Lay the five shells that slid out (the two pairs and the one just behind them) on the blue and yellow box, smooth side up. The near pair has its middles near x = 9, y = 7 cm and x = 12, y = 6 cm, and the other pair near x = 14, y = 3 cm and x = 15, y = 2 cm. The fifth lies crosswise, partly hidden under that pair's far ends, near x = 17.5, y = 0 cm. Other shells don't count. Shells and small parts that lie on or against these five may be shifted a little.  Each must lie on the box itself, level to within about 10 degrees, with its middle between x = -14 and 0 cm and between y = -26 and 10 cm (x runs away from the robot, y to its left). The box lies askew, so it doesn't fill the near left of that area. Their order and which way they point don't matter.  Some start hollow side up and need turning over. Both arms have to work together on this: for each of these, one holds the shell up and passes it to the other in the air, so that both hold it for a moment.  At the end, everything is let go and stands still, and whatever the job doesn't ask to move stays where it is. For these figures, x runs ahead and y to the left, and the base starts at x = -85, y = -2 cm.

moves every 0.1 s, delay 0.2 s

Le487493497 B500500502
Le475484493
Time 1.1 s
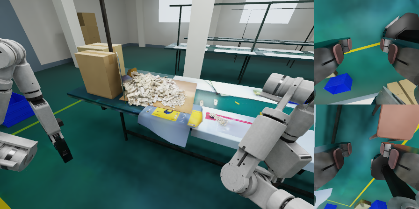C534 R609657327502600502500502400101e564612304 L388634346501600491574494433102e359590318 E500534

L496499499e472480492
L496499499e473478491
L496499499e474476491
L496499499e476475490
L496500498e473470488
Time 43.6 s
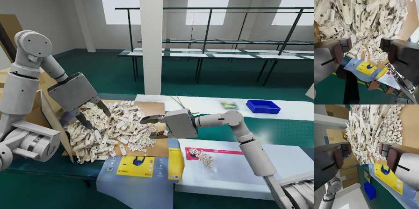C534 R487637388418547533543589482101e615633295 L418625392520596521577471556102e383587323 E500534

L509505495498502501500e505498501
L533519484494505505500e517499504
L557535470490507508500e531501505
L567543458489509511500e540503504
L562543454490510512500e542502503
L549535458492508511500e537501501
L529521472496505508500e524500500
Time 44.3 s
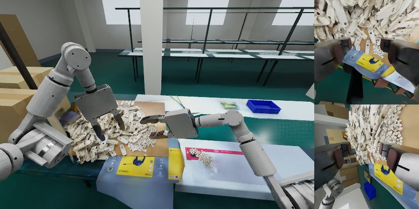C534 R487637388418547533543588482101e615633295 L442640377508600505586490550102e394587325 E500534

L511507490499502503500e509500500
L502501499
L500500500
hold
hold
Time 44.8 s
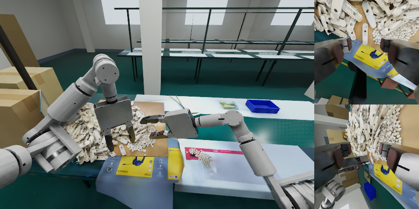C534 R487637388418547533543589482101e615633295 L453648368500600500589500545102e404588325 E500534

L501505497500500500473
L502509494500500500473
L502512494499500500471
L502513495499500500474
L501511496
L501511496
L501513495
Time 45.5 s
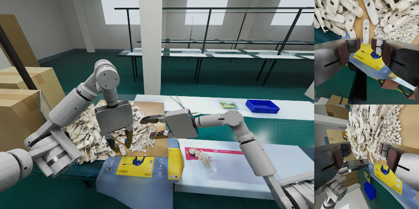C534 R487637388418547533543589482101e615633295 L453653365500600499589501545047e404592324 E500534

L502513495
L502512496
L501512495500499500500
L501511495
L501510498e492503499
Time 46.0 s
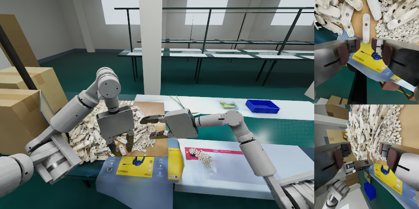C534 R487637388418547533543589482101e615633295 L454660363500600499589501546048e403597322 E500534

L500511500e491502500
L498508500
L499505499
L498502503
L496501507
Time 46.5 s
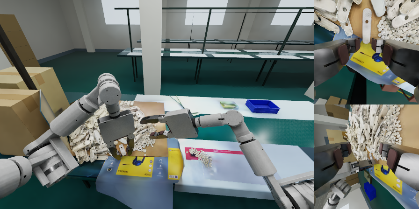C534 R487637388418547533543589482101e615633295 L454664362500600499589501546048e401599322 E500534

L495500508
L495500508
L496500509
L496499508
L497500504
